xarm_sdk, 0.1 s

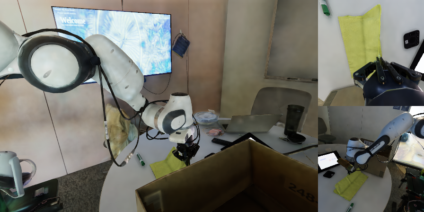R 735 146 91, 12 1 -99, 98 -16 11, 9. Camera 367 -367 585, 40 86 -31, 90 -43 -5
arm.set_servo_cartesian([734.9, 146.3, 90.9, 173.4, -1.9, 80.7])
arm.set_gripper_position(84)

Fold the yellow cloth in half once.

arm.set_servo_cartesian([753.0, 142.9, 64.3, 173.1, -0.4, 80.2])
arm.set_gripper_position(3)
